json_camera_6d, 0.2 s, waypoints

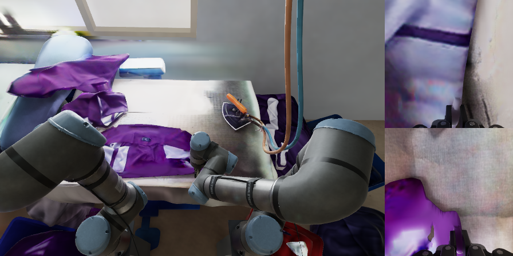R 25 219 1019, -2 56 83, -5 83 -56, 11. L -576 188 1025, -2 56 83, -5 82 -56, 13. Camera 992, 2 -56 -83
{"right": {"position": [0.025, 0.219, 1.019], "rotation": [0.999, 0.052, -0.015, -0.051, 0.828, -0.558], "gripper": 0.011}, "left": {"position": [-0.576, 0.188, 1.025], "rotation": [0.999, 0.052, -0.011, -0.049, 0.824, -0.564], "gripper": 0.013}}

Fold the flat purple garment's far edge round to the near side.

{"right": {"position": [0.024, 0.182, 0.961], "rotation": [0.999, 0.053, -0.014, -0.052, 0.829, -0.557], "gripper": 0.000}, "left": {"position": [-0.571, 0.153, 0.967], "rotation": [0.999, 0.052, -0.008, -0.047, 0.824, -0.564], "gripper": 0.000}}
